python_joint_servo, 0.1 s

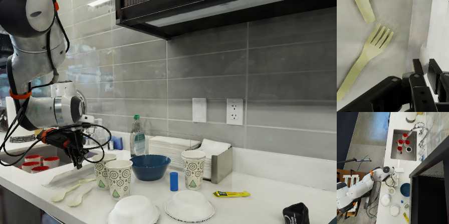R joints 3 26 37 -117 -29 152 46, 511 424 58, 21 19 -96, -25 96 14, 8. Camera 109 -438 351, 74 67 -9, 67 -74 -1
arm.servo_j([0.053, 0.454, 0.638, -2.043, -0.511, 2.661, 0.805])
arm.gripper.move(0.008)

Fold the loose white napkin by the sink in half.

arm.servo_j([0.062, 0.462, 0.626, -2.040, -0.535, 2.667, 0.815])
arm.gripper.move(0.000)
